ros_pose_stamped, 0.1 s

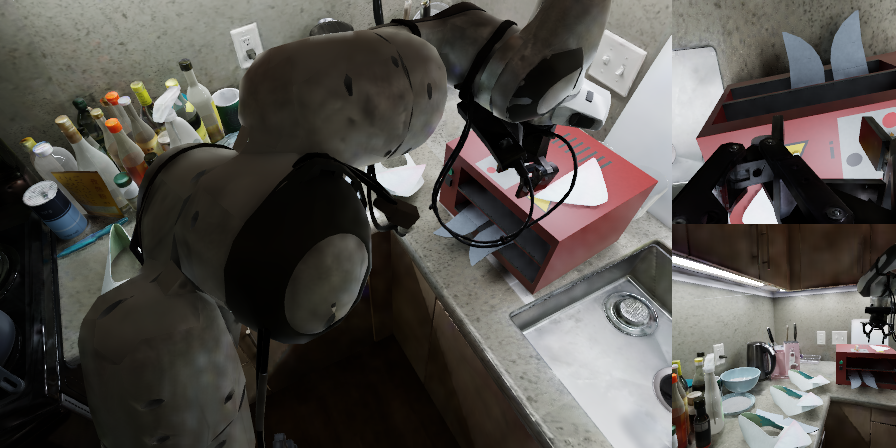R 547 -383 263, 5 1 -100, 92 39 5, 59. Camera -11 -174 862, 60 13 -79, 8 -99 -10
pose: {position: {x: 0.5473, y: -0.3829, z: 0.2630}, orientation: {x: 0.551, y: 0.834, z: 0.018, w: 0.019}}
gripper: {position: 0.0587}

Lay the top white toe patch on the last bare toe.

pose: {position: {x: 0.5575, y: -0.4174, z: 0.2591}, orientation: {x: 0.593, y: 0.805, z: 0.000, w: 0.004}}
gripper: {position: 0.0591}
